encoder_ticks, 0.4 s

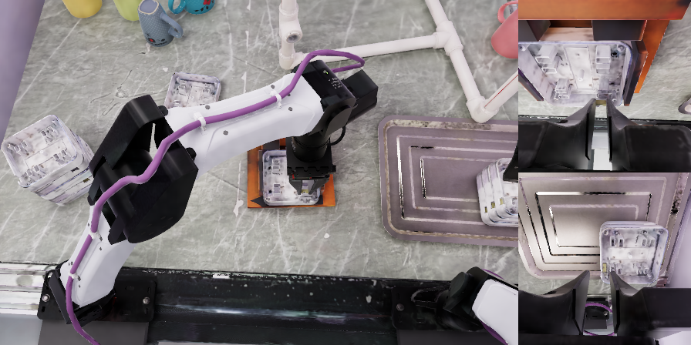R joints -26 68 54 -56 -8 -22, 209 -393 133, 37 -2 -93, -4 -100 1, 30. L joints -55 131 108 -69 2 -57, 208 -57 48, -4 0 -100, 4 -100 0, 16. Camera -2 7 706, 34 3 -94, 3 -100 -2
1757,2821,2658,1415,1958,1798,30,1424,3537,3274,1262,2069,1394,16

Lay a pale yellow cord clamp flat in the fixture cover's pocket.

1757,2821,2658,1415,1958,1798,30,1412,3537,3247,1292,2069,1383,9
